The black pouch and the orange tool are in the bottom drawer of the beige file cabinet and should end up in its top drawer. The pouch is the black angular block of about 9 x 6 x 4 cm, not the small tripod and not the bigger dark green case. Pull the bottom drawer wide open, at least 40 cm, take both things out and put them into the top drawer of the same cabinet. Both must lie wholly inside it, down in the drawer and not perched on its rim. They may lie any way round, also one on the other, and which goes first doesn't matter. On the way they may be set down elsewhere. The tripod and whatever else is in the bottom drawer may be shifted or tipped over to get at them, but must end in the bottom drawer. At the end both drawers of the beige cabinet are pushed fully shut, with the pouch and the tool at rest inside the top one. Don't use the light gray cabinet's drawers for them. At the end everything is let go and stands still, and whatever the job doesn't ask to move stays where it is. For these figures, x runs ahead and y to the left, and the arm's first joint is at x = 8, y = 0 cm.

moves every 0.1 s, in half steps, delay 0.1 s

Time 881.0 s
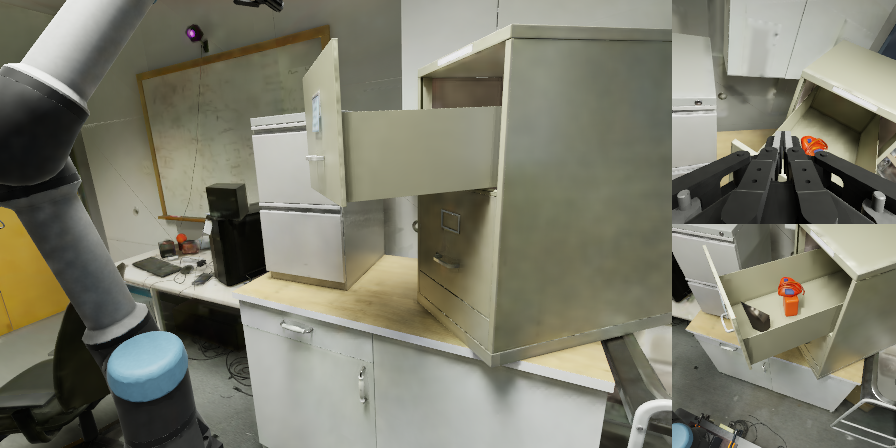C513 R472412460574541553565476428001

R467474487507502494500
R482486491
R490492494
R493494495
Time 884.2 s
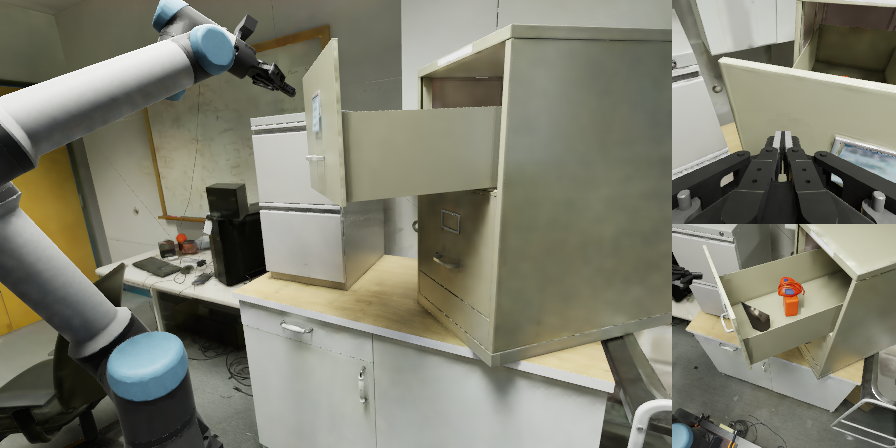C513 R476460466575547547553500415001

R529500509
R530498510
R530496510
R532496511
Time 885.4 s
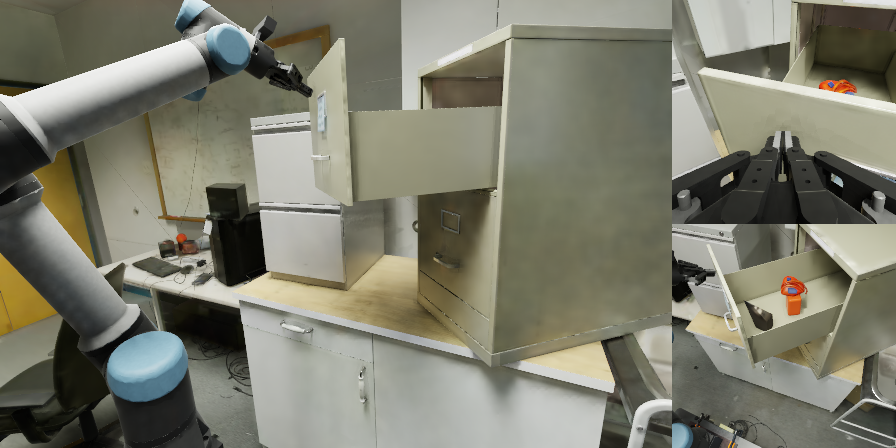C513 R487460469575547547553500415001

R534496512
R534496512
R534496512
R534496512
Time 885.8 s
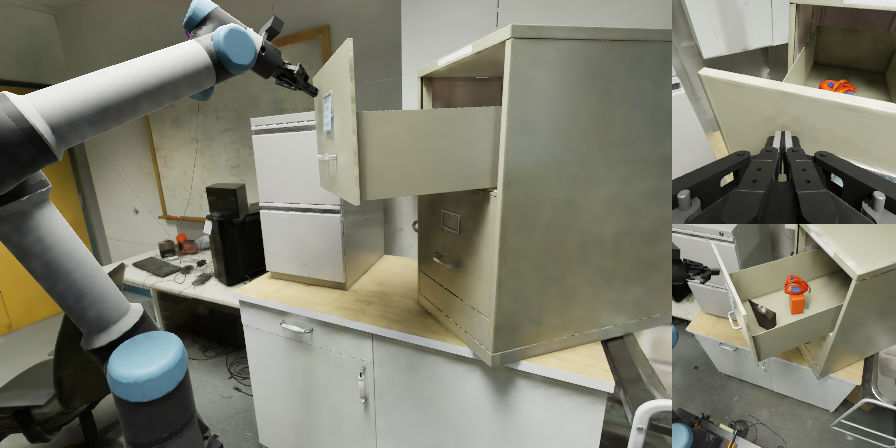C513 R490460470575547547553500415001

R534496512
R534496512
R534496512
R534496512
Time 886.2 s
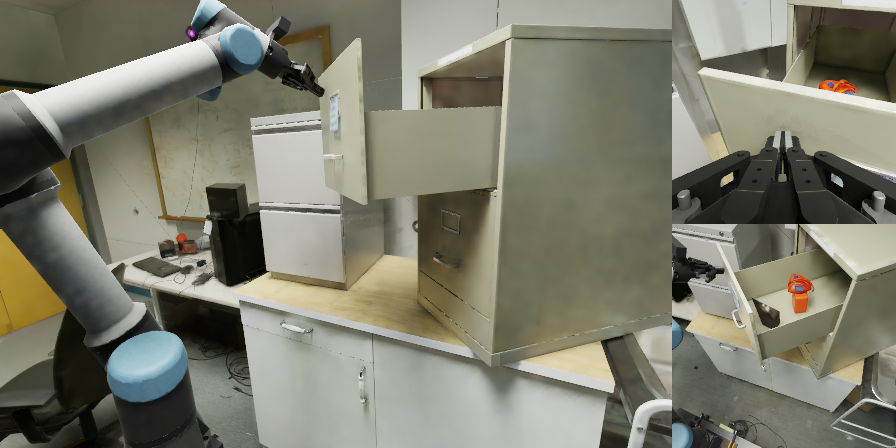C513 R494460471575547547553500415001

R534496512
R534496512
R534496512
R534496512
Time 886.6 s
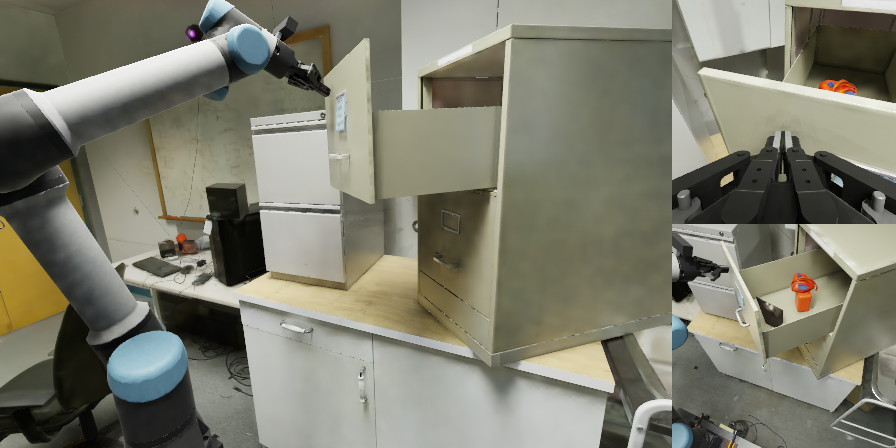C513 R498460472575547547553500415001

R534496512
R534496512
R534496512
R534496512
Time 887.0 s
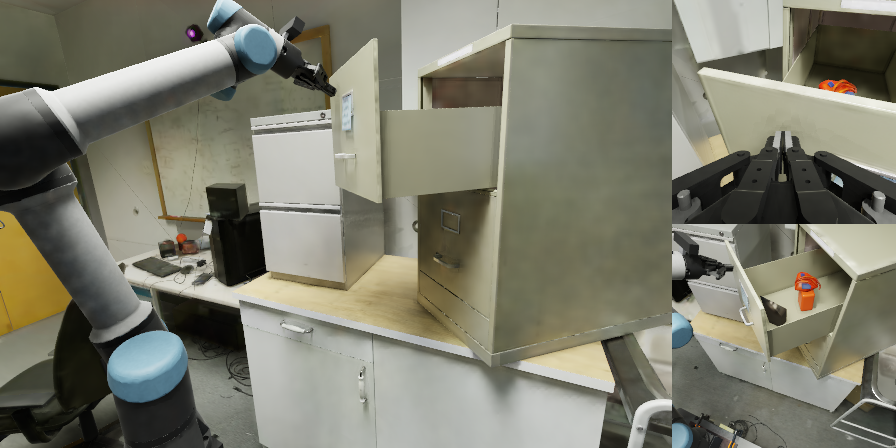C513 R502460473575547547553500415001

R536496512
R536496512
R536496512
R534496512
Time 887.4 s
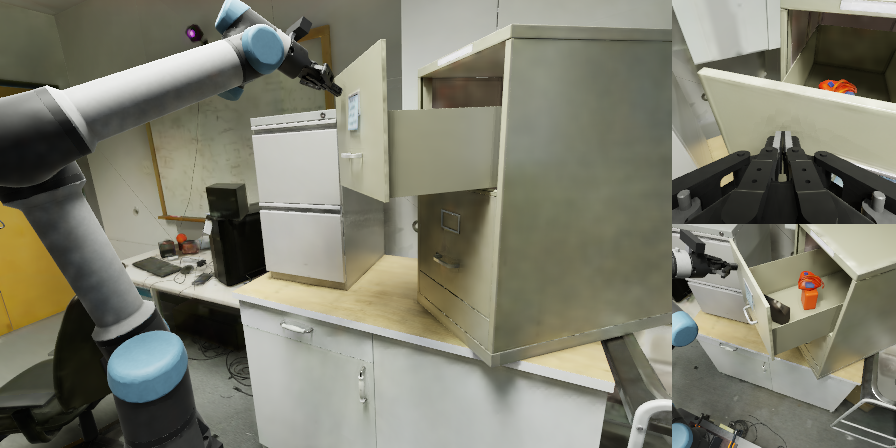C513 R506460474575547547553500415001

R532496511
R532496511
R534498512
R534496512
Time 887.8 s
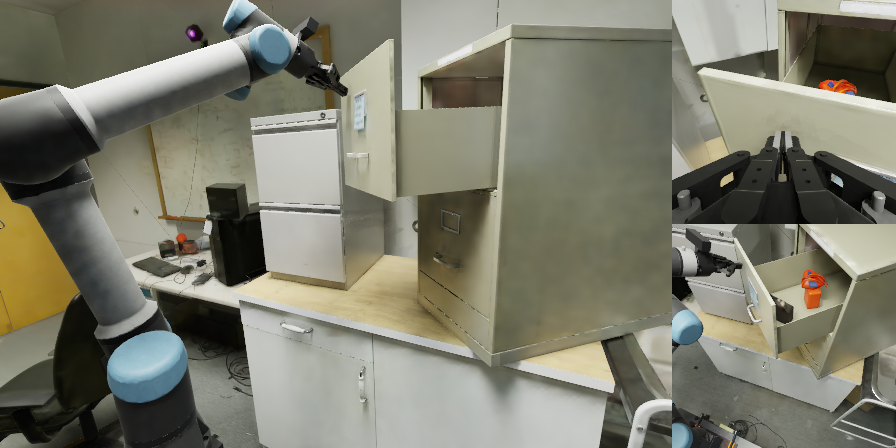C513 R509460474575547547553500415001

R534496512
R534496512
R534498512
R536498512
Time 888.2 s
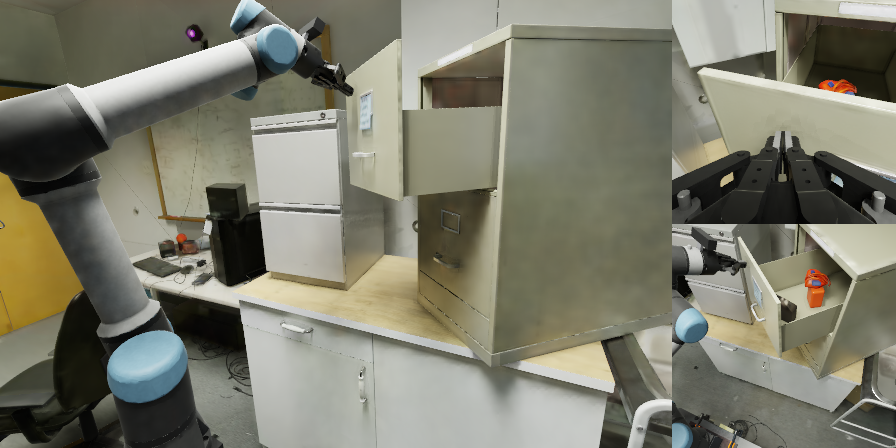C513 R513460475575547547553500415001

R536496512
R536496512
R536498512
R534498512
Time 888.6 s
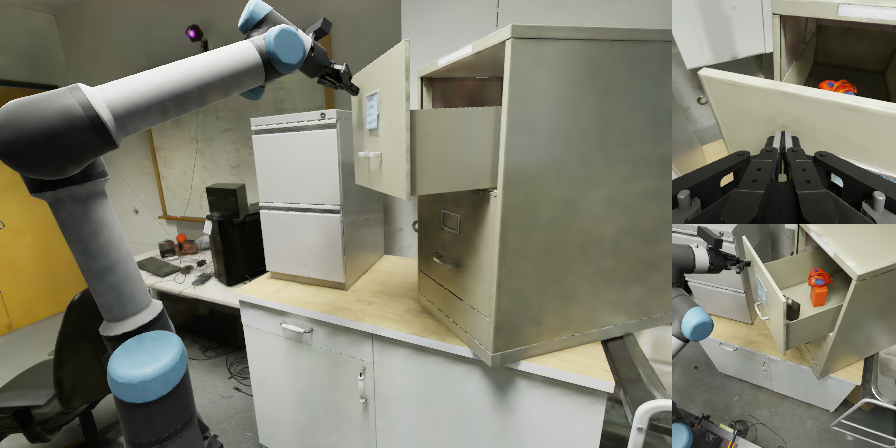C513 R517460476575547547553500415001

R534498512
R534498512
R534498512
R534498512
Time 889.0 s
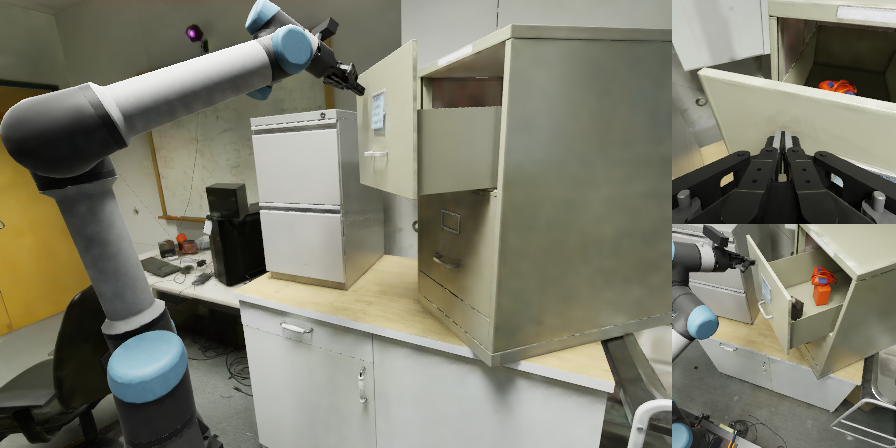C513 R521460477575547547553500415001

R534498512
R534498512
R536498512
R536498512
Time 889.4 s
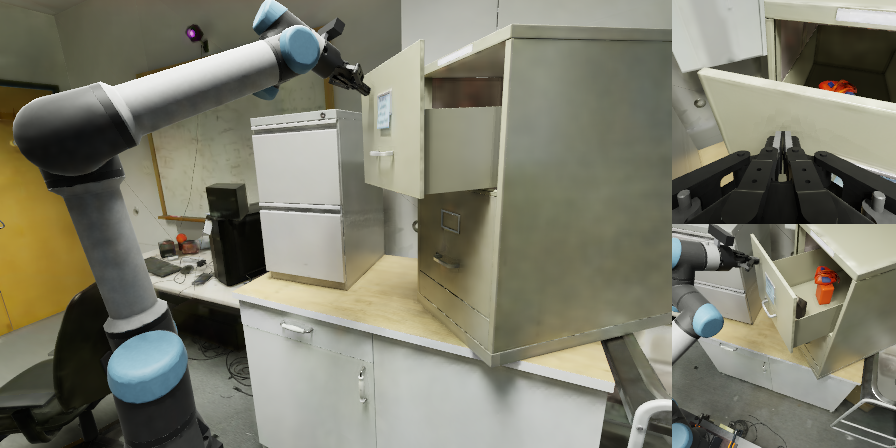C513 R525460478575547547553500415001

R536498512
R536498512
R534498512
R534498512
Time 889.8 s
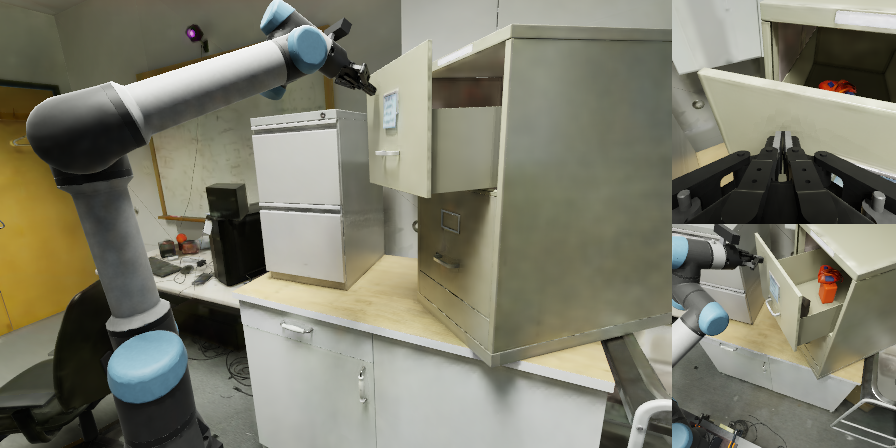C513 R529460479575547547553500415001

R534498512
R534498512
R534498512
R534498512
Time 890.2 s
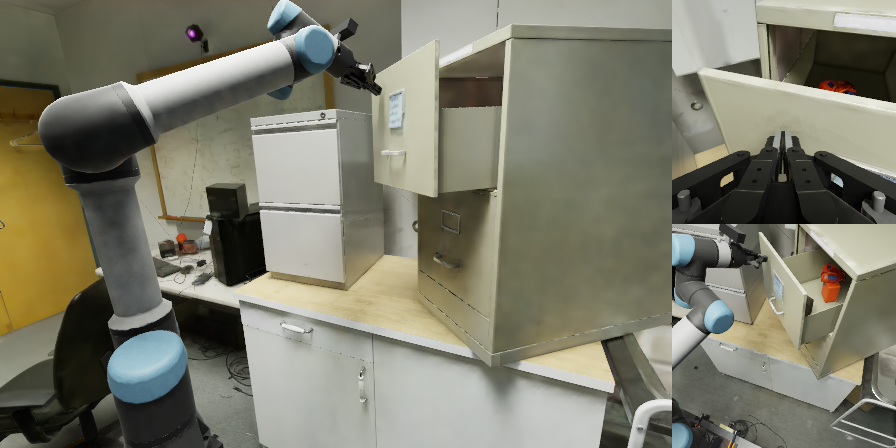C513 R532460480575547547553500415001

R534498512
R536498512
R536498512
R536498512
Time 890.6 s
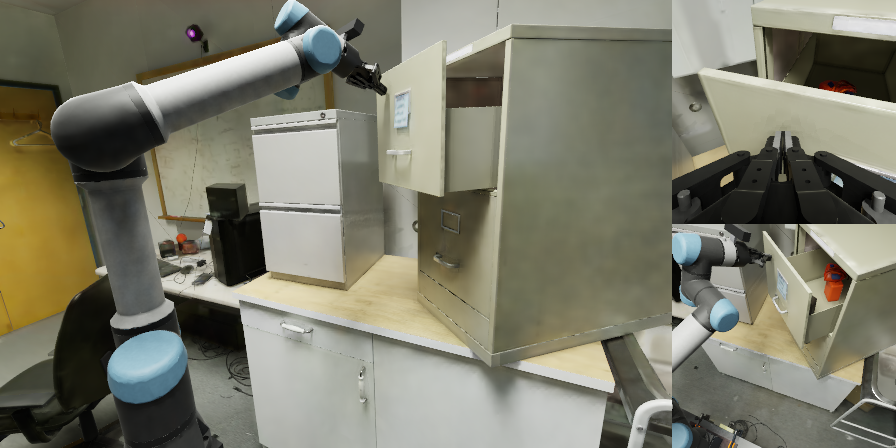C513 R536460481575547547553500415001

R536498512
R534498512
R534498512
R534498512
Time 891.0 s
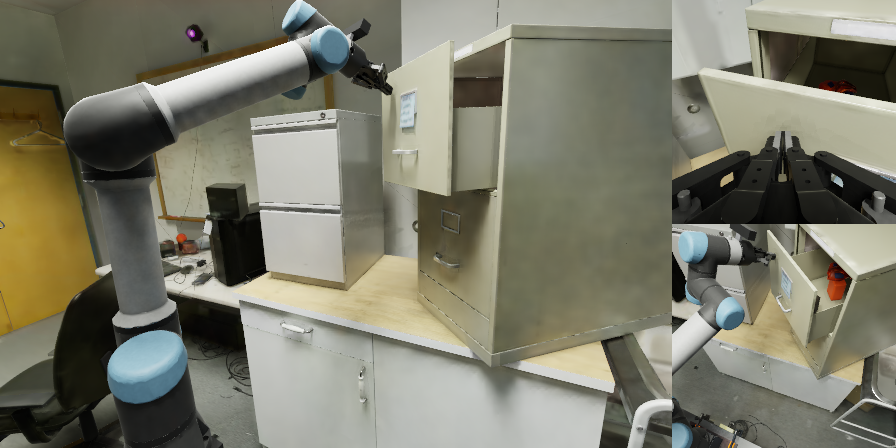C513 R540460482575547547553500415001

R533498513
R533498513
R534498512
R534498512
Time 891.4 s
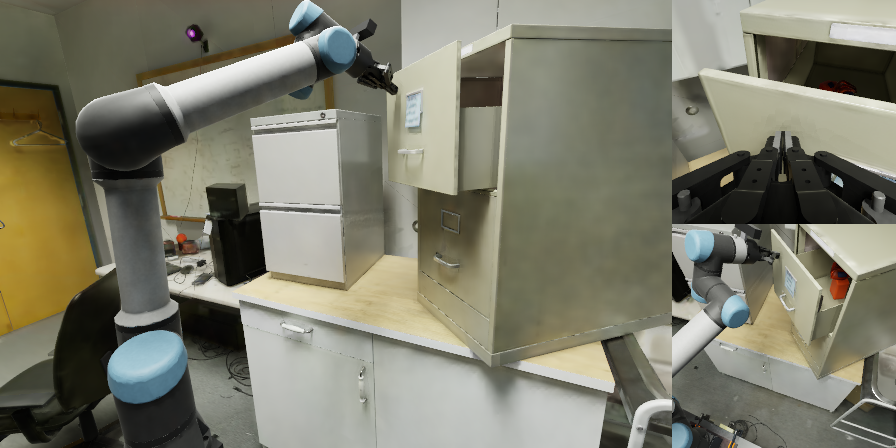C513 R544460483575547547553500415001

R534498512
R534498512
R534498512
R534498512
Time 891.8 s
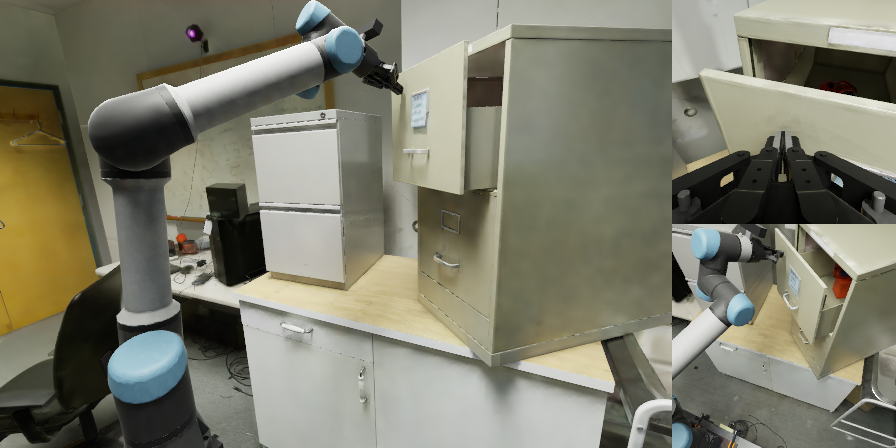C513 R548460484575547547553500415001

R534500512
R534500512
R534500512
R536500512
